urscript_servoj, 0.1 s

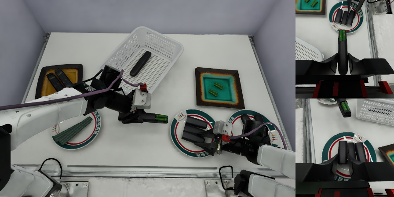R joints -15 73 6 1 -71 -69, 181 -199 35, 36 88 -30, 93 -36 5, 33. L joints -32 94 56 -18 46 48, 251 18 106, -7 -81 -58, -100 9 0, 35. Camera 1 5 707, 47 -1 -88, -2 -100 1
servoj([-0.2580, 1.2786, 0.1122, 0.0101, -1.2444, -1.1980]) # right
rq_move(158) # right
servoj([-0.5630, 1.6473, 0.9750, -0.3168, 0.8101, 0.8360]) # left
rq_move(151) # left

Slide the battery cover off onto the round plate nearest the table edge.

servoj([-0.2548, 1.2873, 0.0790, 0.0249, -1.2920, -1.1853]) # right
rq_move(255) # right
rq_move(255) # left
